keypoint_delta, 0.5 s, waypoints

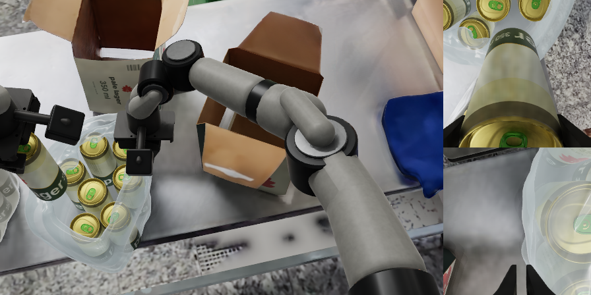R -134 925 437, 0 97 -26, -100 0 0, 6. L -290 714 348, 0 100 -1, -9 -1 -100, 56. Camera 1100, 0 90 44, 100 0 0

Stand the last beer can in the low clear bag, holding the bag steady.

R500500500494500499507500499 L494547501504500510476500488
